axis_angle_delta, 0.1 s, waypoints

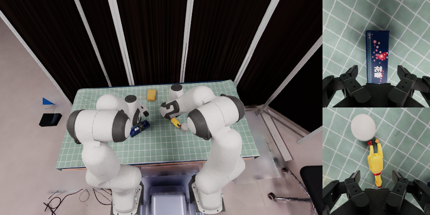R 470 -77 77, 0 0 -100, -52 86 0, 70. L 407 189 66, 0 0 -100, -84 -54 0, 85. Camera -193 16 1187, 56 0 -83, -3 -100 -2

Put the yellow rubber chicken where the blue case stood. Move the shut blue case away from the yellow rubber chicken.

right position: -0.5 0.0 -1.0; gripper: 6.2
left position: 0.0 0.0 -0.8; rotation: 0.04 -0.42 -0.91 0.2; gripper: 7.2
